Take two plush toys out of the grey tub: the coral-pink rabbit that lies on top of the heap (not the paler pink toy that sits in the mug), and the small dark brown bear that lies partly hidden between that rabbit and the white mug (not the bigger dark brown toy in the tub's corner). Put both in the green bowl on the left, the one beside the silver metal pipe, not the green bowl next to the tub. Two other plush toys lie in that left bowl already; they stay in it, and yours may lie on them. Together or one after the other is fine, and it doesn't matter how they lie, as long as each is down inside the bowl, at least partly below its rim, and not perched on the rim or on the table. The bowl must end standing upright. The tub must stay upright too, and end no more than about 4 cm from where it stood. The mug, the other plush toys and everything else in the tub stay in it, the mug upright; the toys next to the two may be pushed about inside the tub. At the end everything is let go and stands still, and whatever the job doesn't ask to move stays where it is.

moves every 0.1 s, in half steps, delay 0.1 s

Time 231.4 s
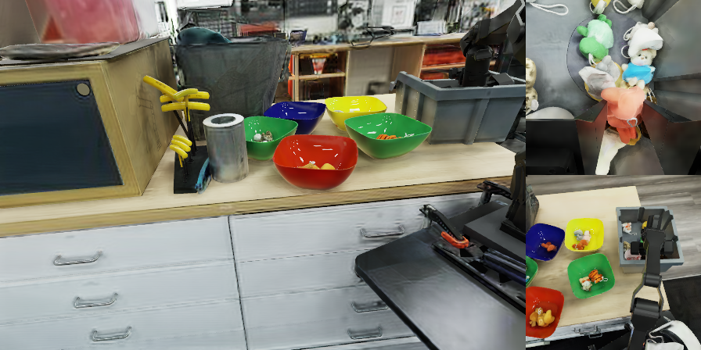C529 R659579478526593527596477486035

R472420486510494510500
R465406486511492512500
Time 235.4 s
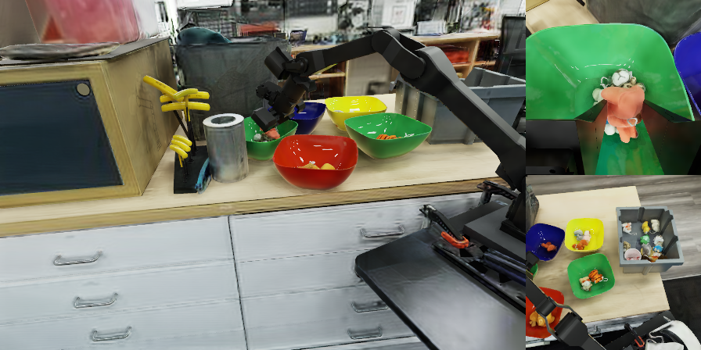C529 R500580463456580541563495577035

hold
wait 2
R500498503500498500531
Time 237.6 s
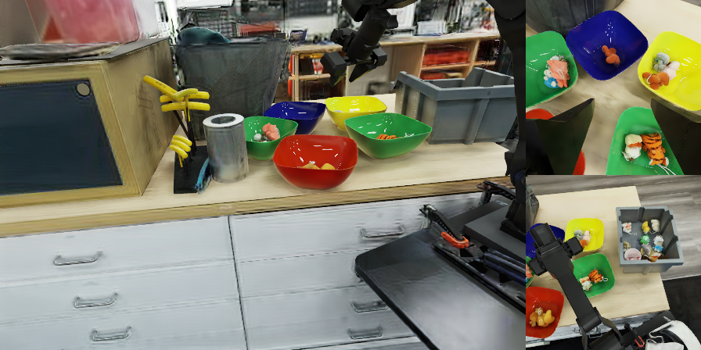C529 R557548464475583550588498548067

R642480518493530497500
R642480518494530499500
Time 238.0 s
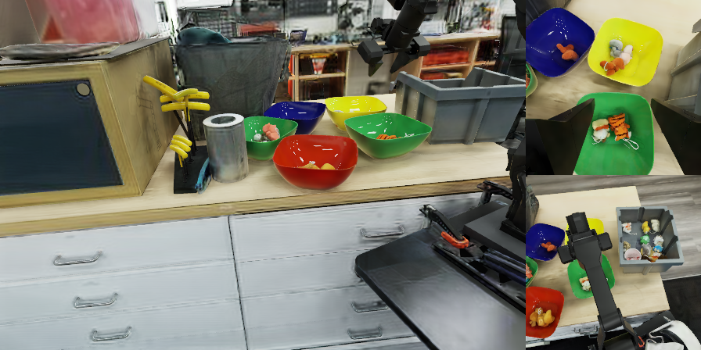C529 R585544468487585550596498527067

R631488514490536497500
R625498508490524497500
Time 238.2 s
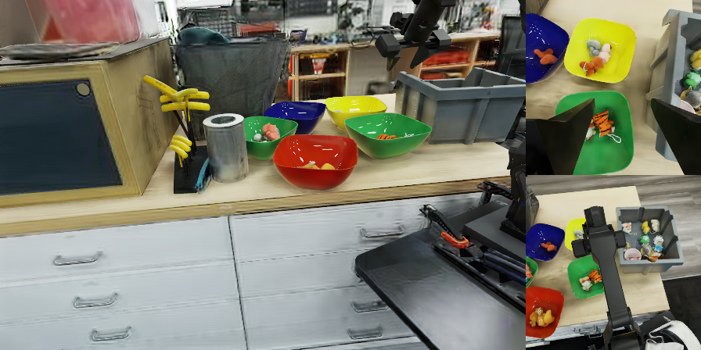C529 R599542470494587550599498516067

R618504503490514497500
R612512498489510495500
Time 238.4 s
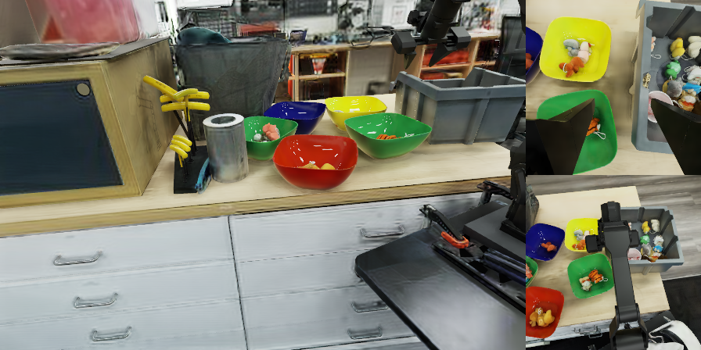C529 R611542471499588547600497507067

R610516495489512495500
R611518493488512494500
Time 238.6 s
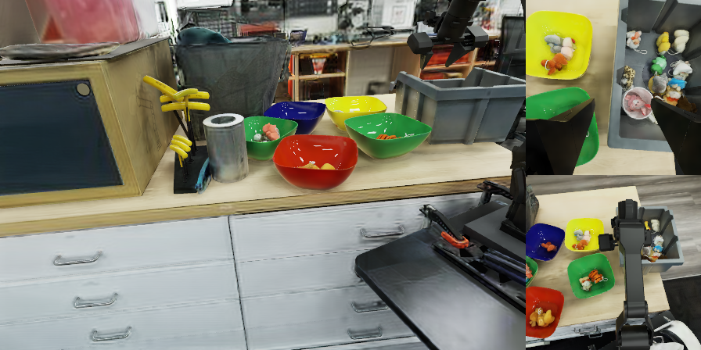C529 R623543471502590544600496504067

R610518492486512495500
R594516494489510495500
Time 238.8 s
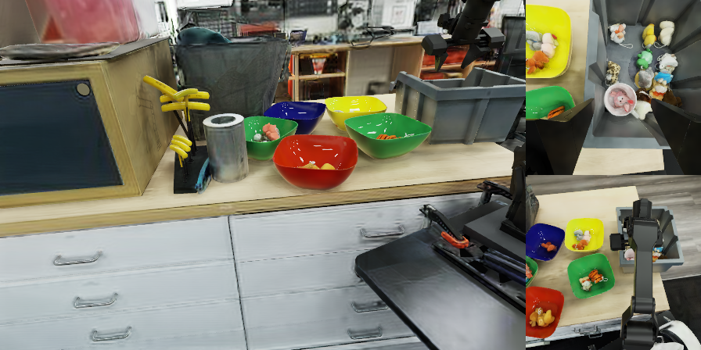C529 R634545470505592540600494500067

R580516494489510495500
R555510497493506497500
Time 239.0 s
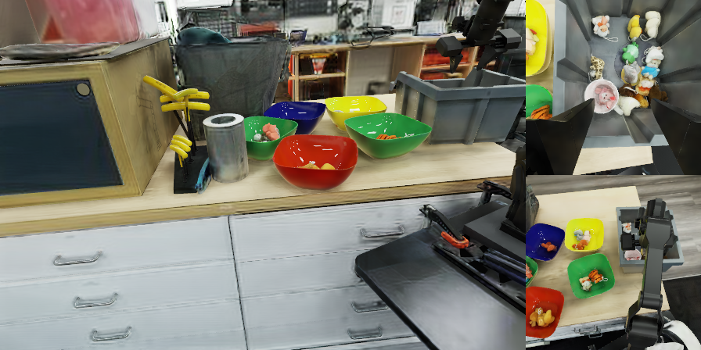C529 R643547469508593536600493497067

R539506496494504499500
R518502497
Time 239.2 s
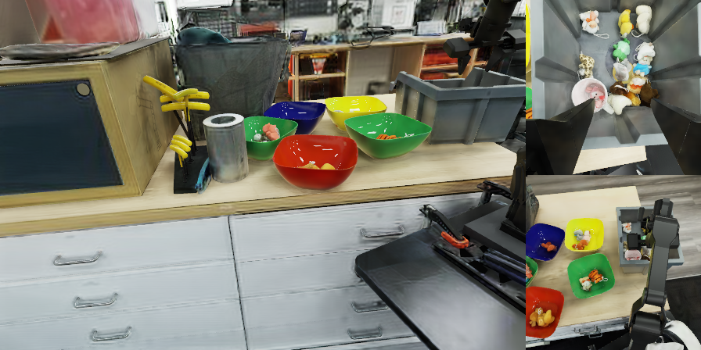C529 R649548469509594534600492494067

hold
hold
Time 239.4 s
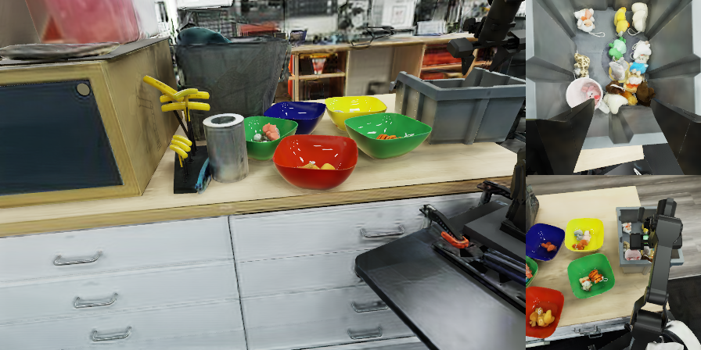C529 R650548469510594533599492494067

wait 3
R504512502497502500500
R510522503494504499500
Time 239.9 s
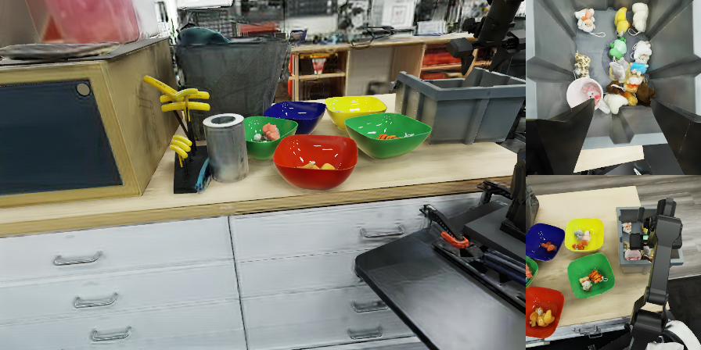C529 R650548469510594533600492494067

R516544505490504500493
R521558509488504501493
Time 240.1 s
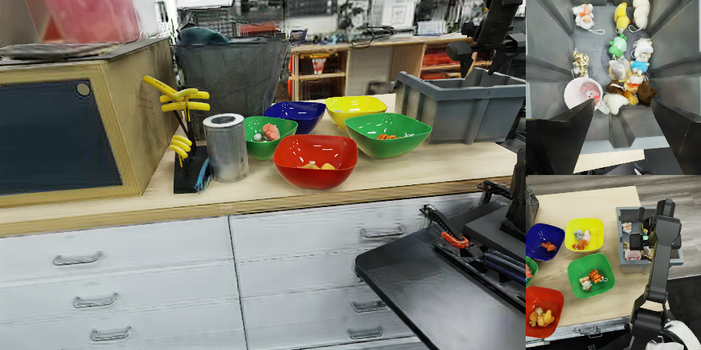C529 R651551469510595530599492494064

R519570509488502504495
R515576507487502507500
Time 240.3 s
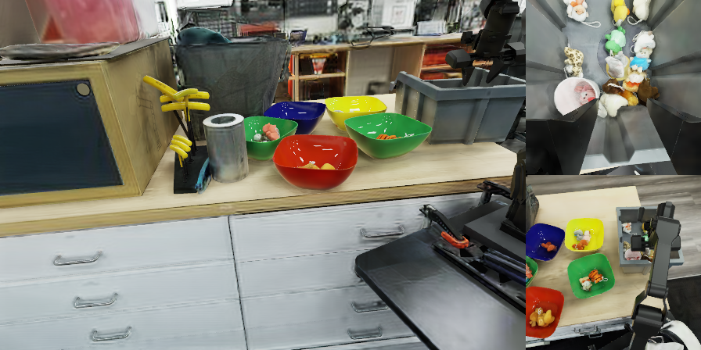C529 R653558470509596526599493492058

R505576506488496511500
R499578508488492514500
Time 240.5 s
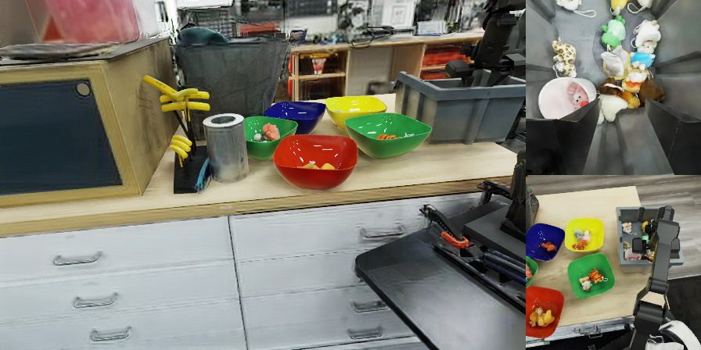C529 R654565470507597522600495492054

R493566507491490514500
R490556507493490515500
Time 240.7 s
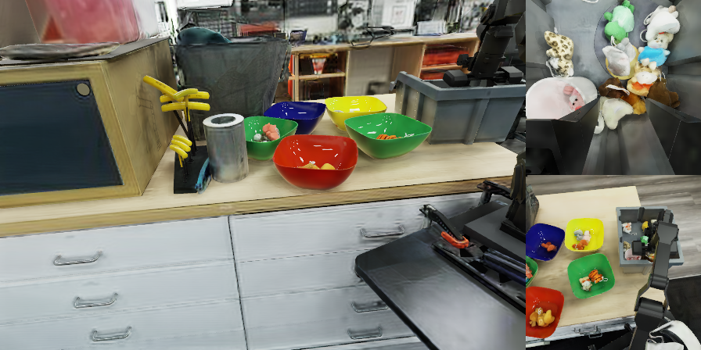C529 R654573471501598518600499496054

R489542508495490514500
R487536507497490512500
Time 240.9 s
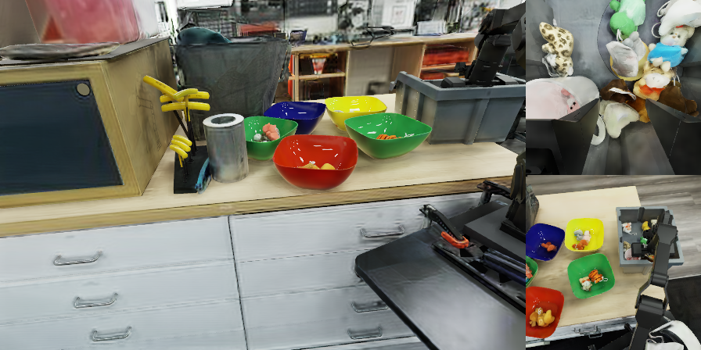C529 R653578472496599516600505499054

R492530506499494508500
R496530505
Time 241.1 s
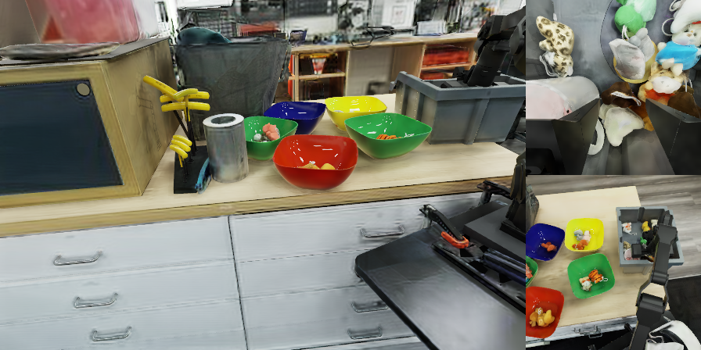C529 R652581472491599515600508502054

R499526506
R502522506
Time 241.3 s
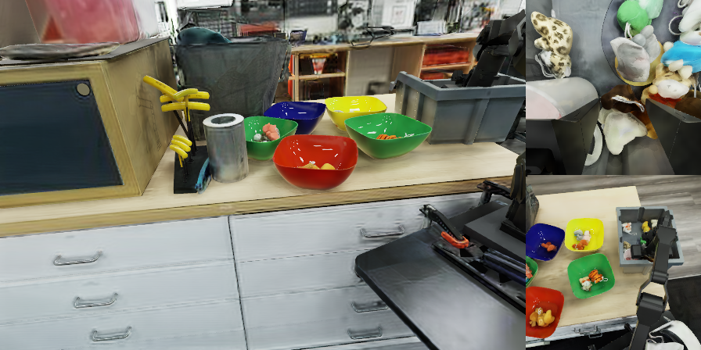C529 R651584473490598515600509503054

R501516504498500501500
R500510503
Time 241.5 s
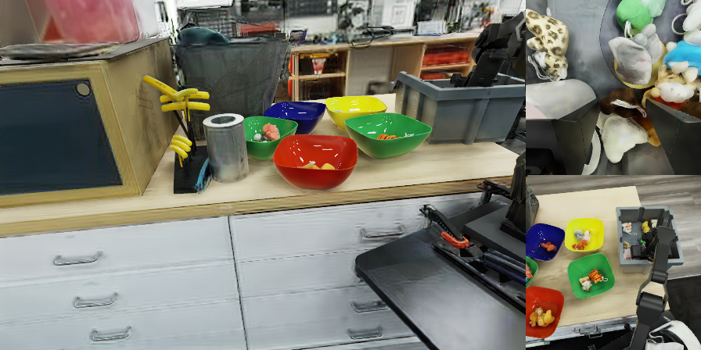C529 R652586473490598515600510503054

R498506501
hold
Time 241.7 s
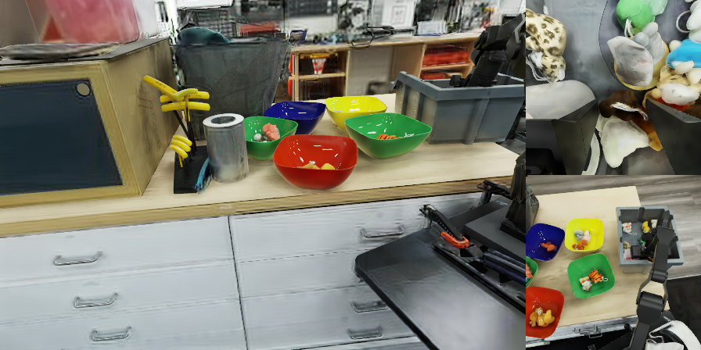C529 R651587473490598514599510502054

hold
hold
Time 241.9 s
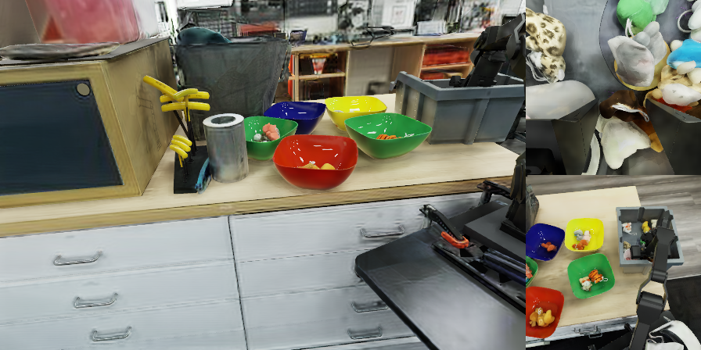C529 R651587473490598514599510503054

hold
R501500502500500500495
R501500502500500500495
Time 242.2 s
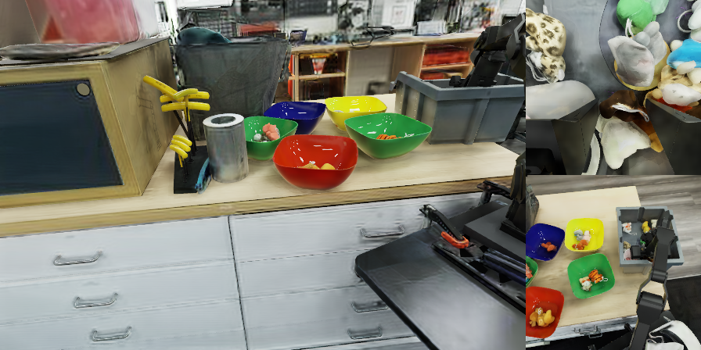C529 R651587473490598514599510502054

R502502499500500500492
R499500498500498500492
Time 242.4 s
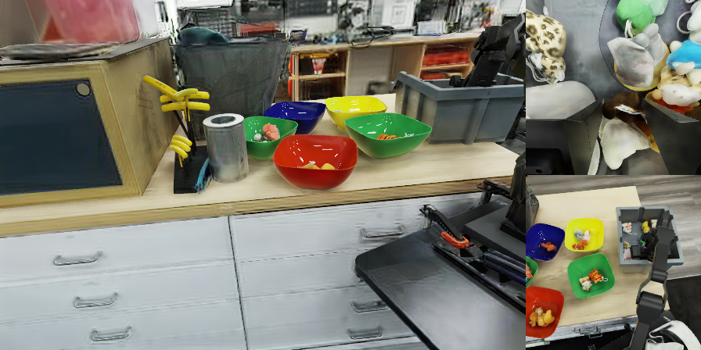C529 R651587473490598514599510502047

R500500500500500500492
R500500500500500500492
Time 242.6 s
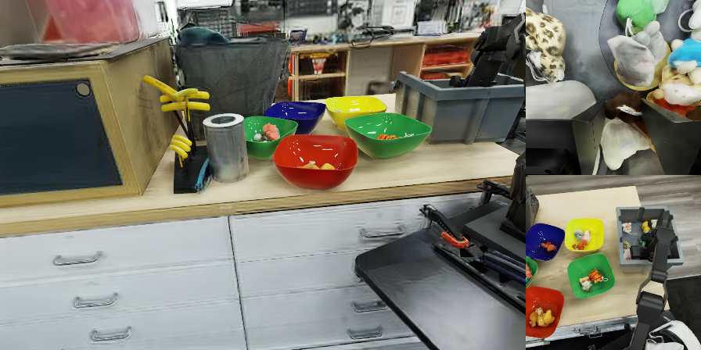C529 R651587473490598514599510502038

R502500499500500500492
R500502500500500500492
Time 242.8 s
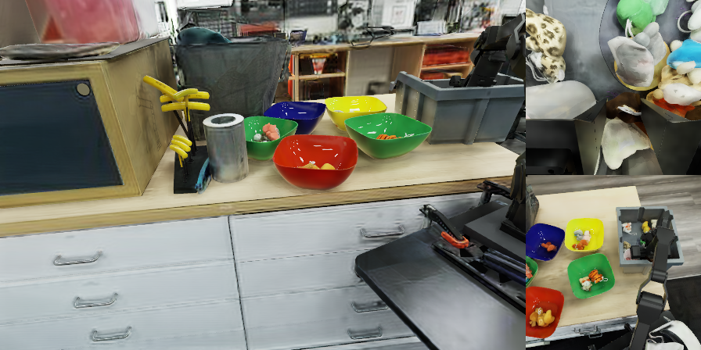C529 R651587473490598514599510503034

R500500500500500500492
R500500500500500500495
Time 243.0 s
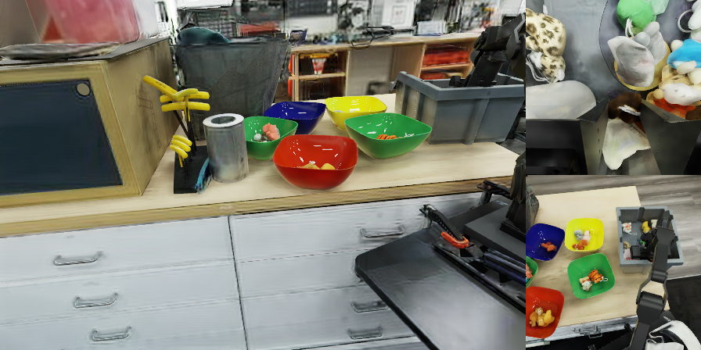C529 R651587473490598514599510503032

R498500501500500500492
R500500500500500500495
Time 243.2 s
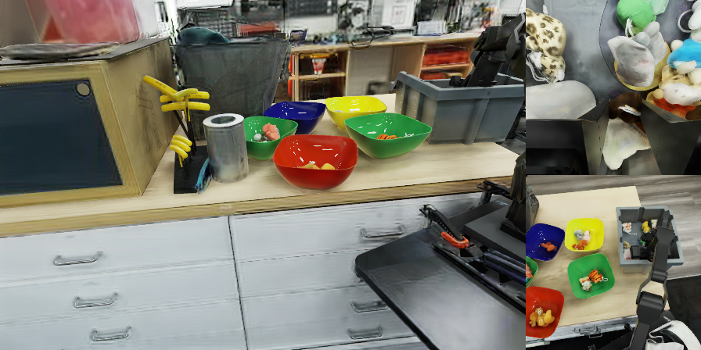C529 R651587473490598514599510503031

R502490499502502496495
R502480496503502493506
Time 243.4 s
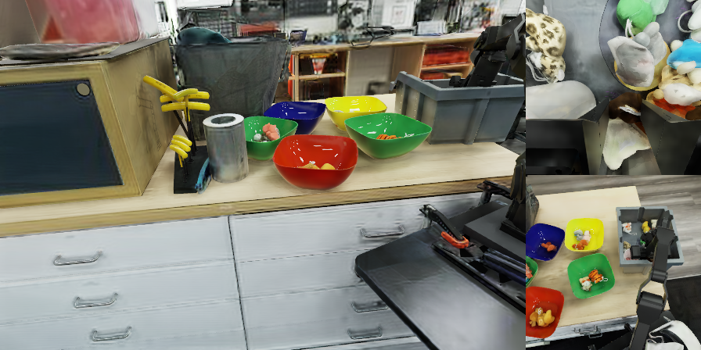C529 R651587473490598514599510503030

R499460496506504491500
R500446493508508487500
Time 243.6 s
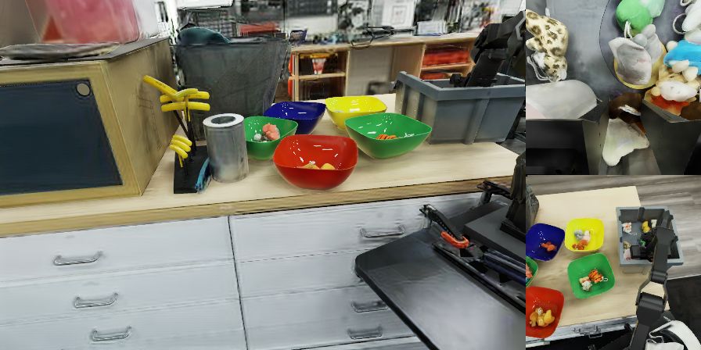C529 R651585473492598515600507502030

R497420492514510482500
R493404493516510481500
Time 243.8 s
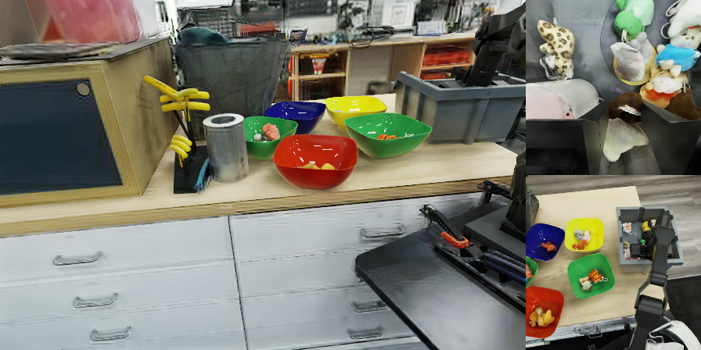C529 R651578472498598519600503499030

R488394494518506484500
R484394495518504487500
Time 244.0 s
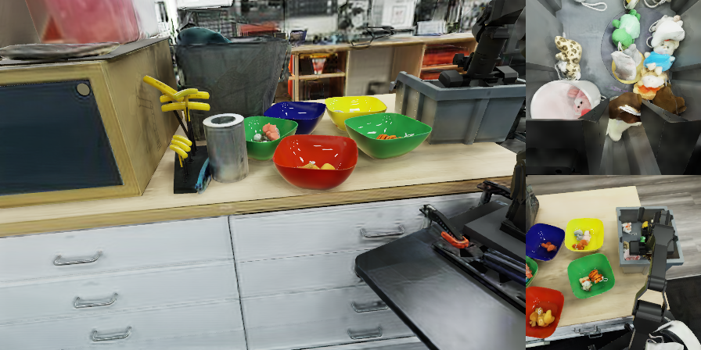C529 R651568472505597525600496496030

R476396495518500494500
R472396496520498498500
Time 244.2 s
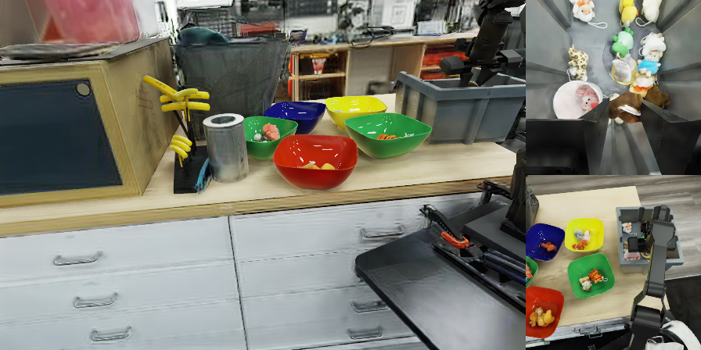C529 R649558472509595531600493495030

R450408496520494498500
R429422497519492496500
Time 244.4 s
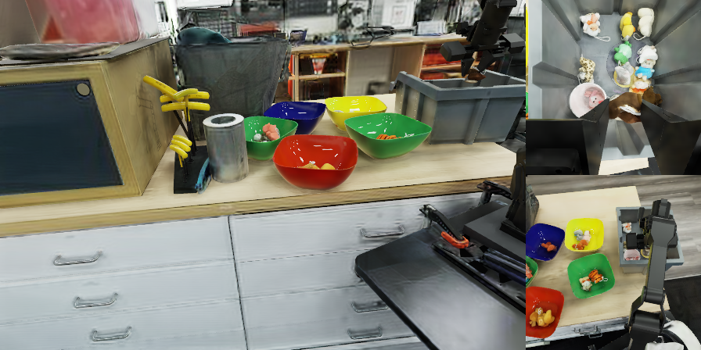C529 R646548471509592537600492495030

R393454496514486502500
R372478494511482509500
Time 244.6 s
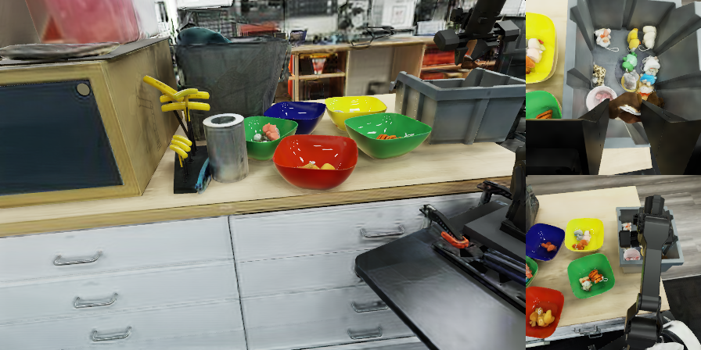C529 R638540471508590543600492499030

R360496495507484510500
R359500496506488508500
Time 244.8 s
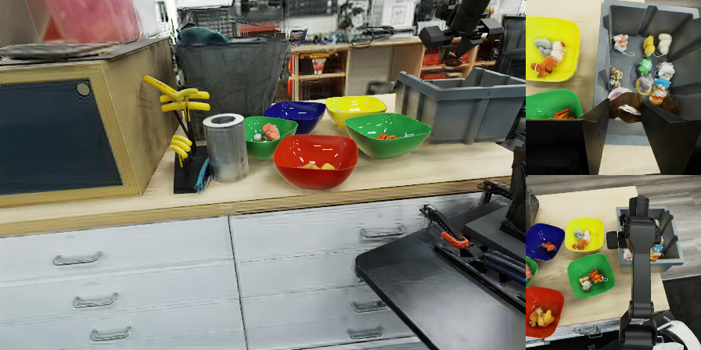C529 R624539471503588547600495504030

R363504495507484507500
R366510493509480506500
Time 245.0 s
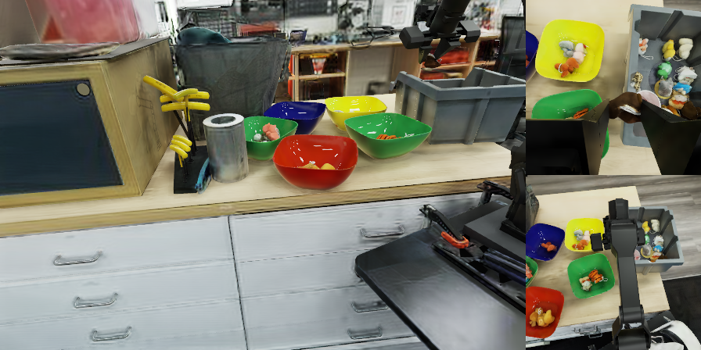C529 R610539470498587549600497509030

R366514493512472506500
R368518495514468505500
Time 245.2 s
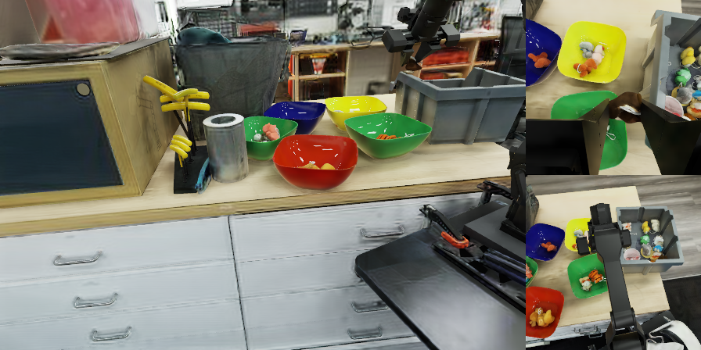C529 R597540470493586551599498517030

R365520494512470503500
R362520494512470503500
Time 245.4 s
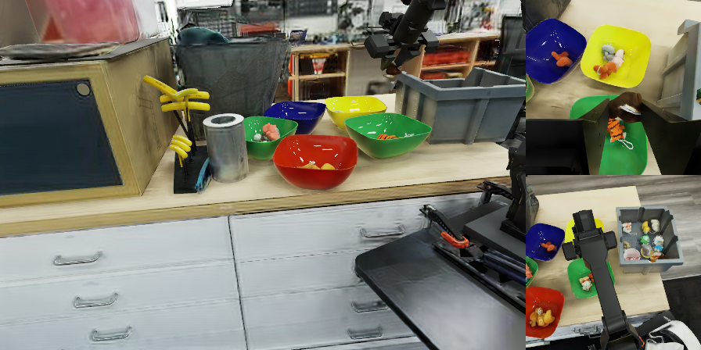C529 R583542469485583554596499527030

R359518493512470503500
R360520495512472503500
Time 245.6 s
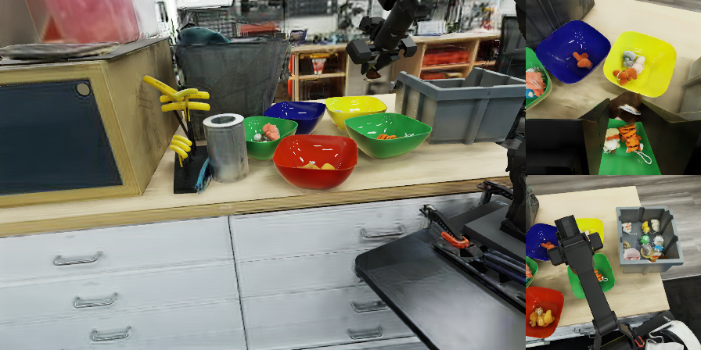C529 R569544468478580556593499538030

R360520495511472505500
R359520493511472505500
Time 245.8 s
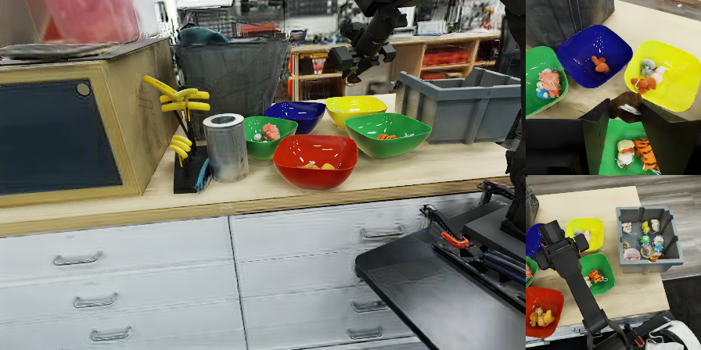C529 R555546468472578556588498547030

R360518495512472503500
R360520495512472503500
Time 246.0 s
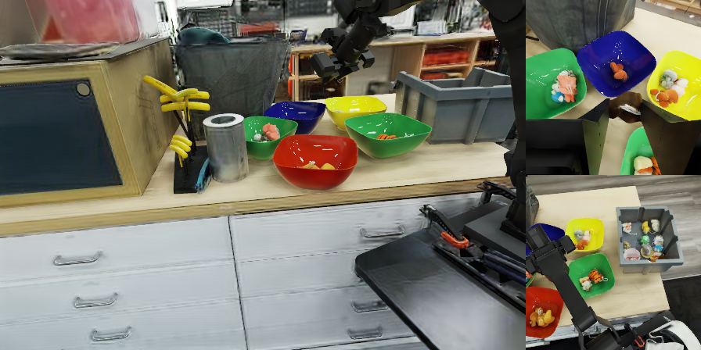C529 R541549467465575556584498555030

R362518494512470503500
R365518494514470505500
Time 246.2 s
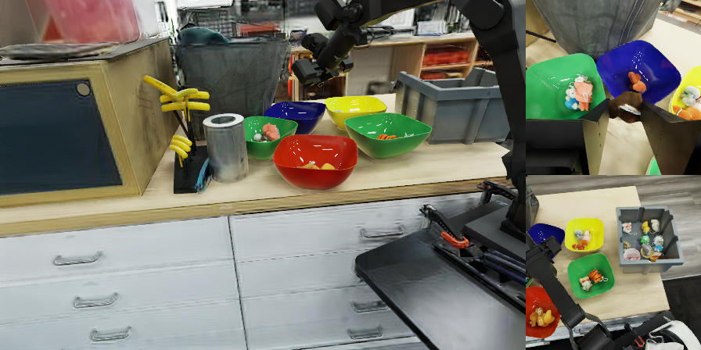C529 R527551467459572555578496563030

R385522495511472505500
R406526496510476503500
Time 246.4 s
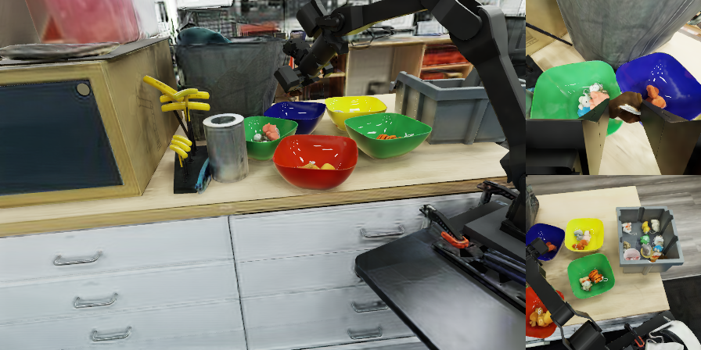C529 R514553466452569554571495570030

R429536497503486500500
R439540497
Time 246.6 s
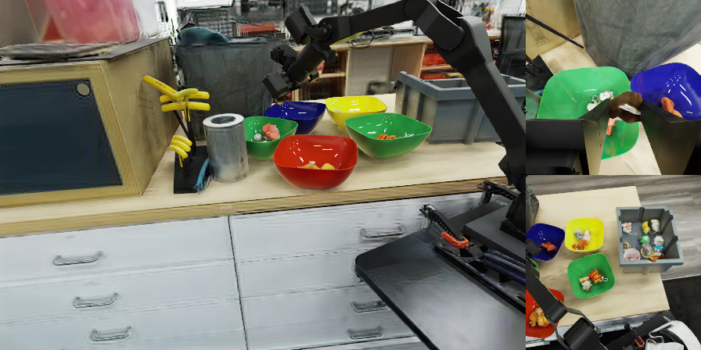C529 R506556466447568552565493575030

R449548498
R457558499499498498500
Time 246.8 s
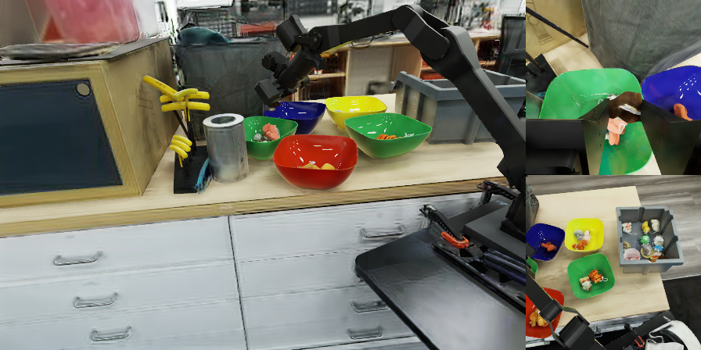C529 R500561466446568550564494577030

R466564500
R471564501497498500500
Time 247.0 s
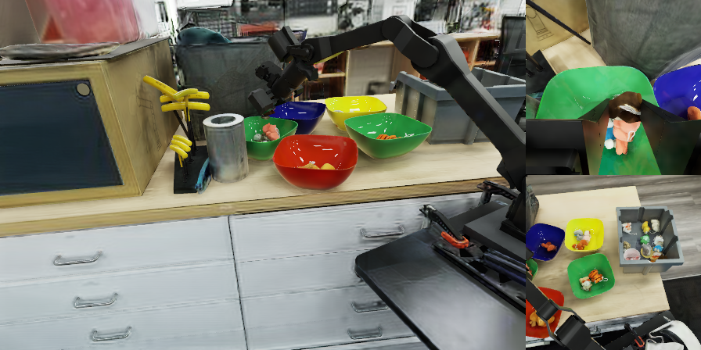C529 R496567465447568550563494577030

R476556500
R480548500
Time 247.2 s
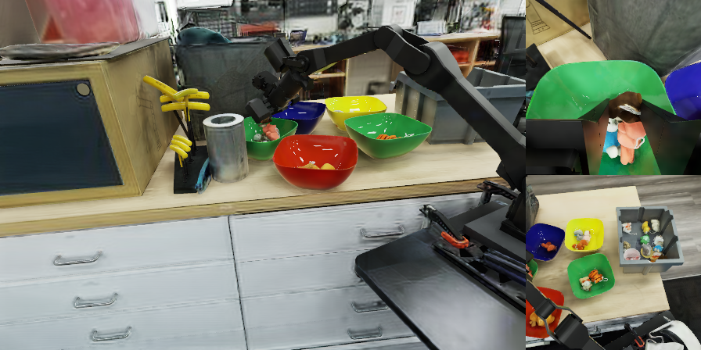C529 R494573466447569549563494577030

R486534501499500498500
R489524498
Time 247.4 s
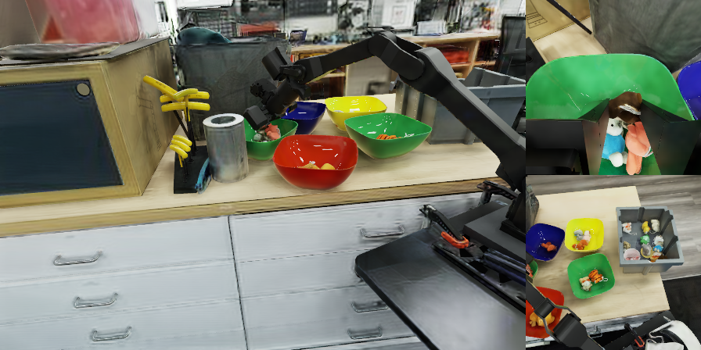C529 R492578466446569548563495577030

R496510501
hold
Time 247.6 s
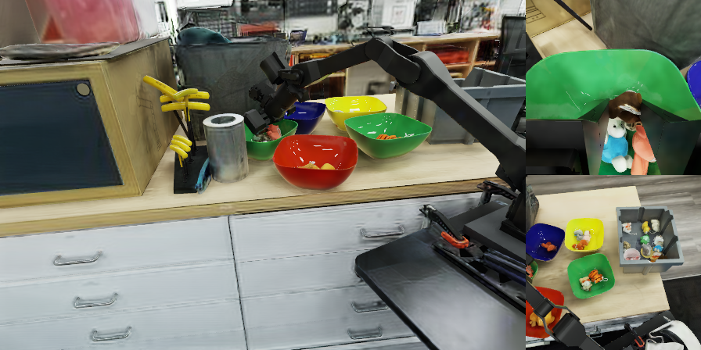C529 R491580465447570548563495578030

hold
hold
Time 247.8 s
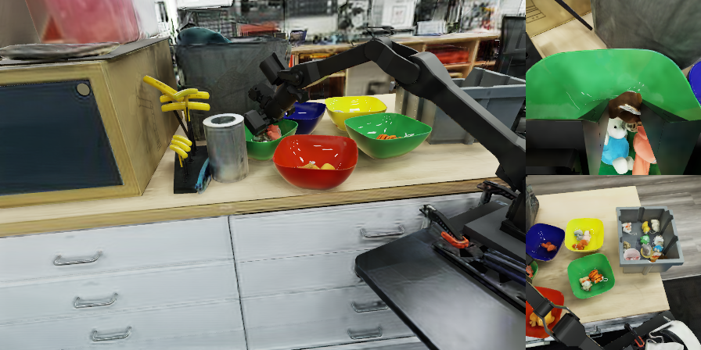C529 R491580465447570548563495578030

R499498498500498500532
R502498499500500500532
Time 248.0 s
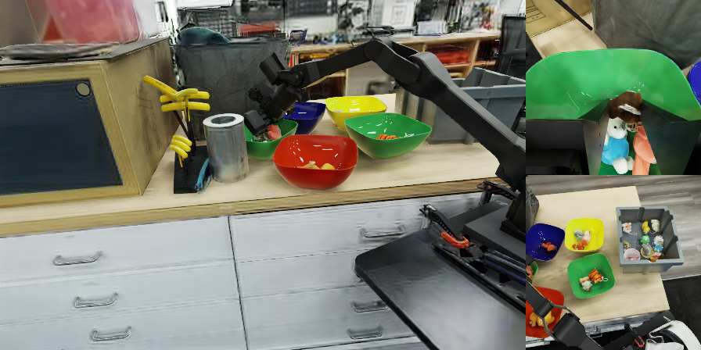C529 R491580465447570548563495578036

R500500500500500500520
R502500499
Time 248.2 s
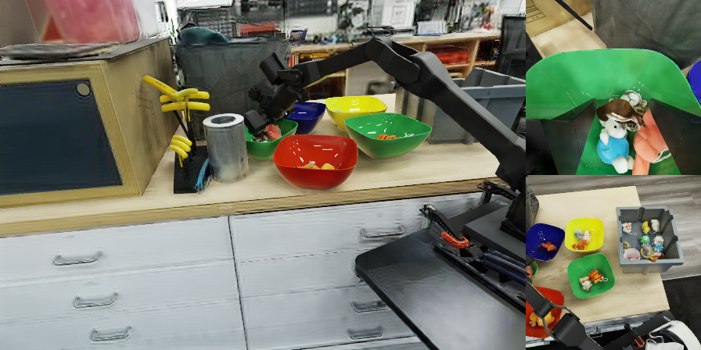C529 R491580465447570548563495578063

R504486495
R510476493
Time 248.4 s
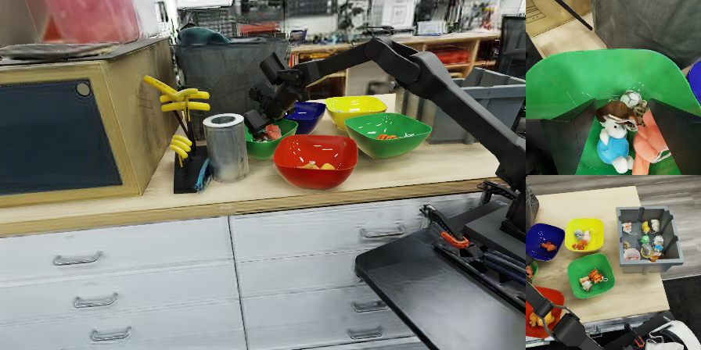C529 R491580465447570548563495578063

R517450485
R523430481
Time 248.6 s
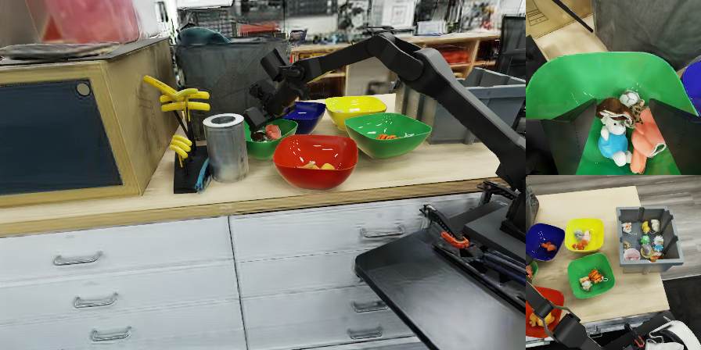C529 R492576464447570548563495578062

R526422478
R528422477
